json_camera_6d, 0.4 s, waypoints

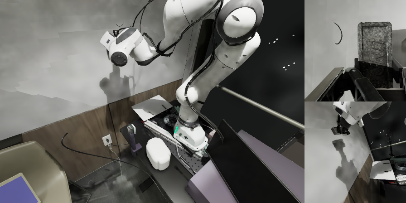R -219 -390 794, -23 -61 76, 1 77 63, 50. Camera 732, 0 -79 -61
{"arm": {"position": [-0.219, -0.390, 0.794], "rotation": [0.974, -0.153, 0.169, 0.012, 0.774, 0.633], "gripper": 0.050}}

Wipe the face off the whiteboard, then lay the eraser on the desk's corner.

{"arm": {"position": [-0.214, -0.387, 0.797], "rotation": [0.978, -0.115, 0.175, -0.019, 0.785, 0.620], "gripper": 0.010}}
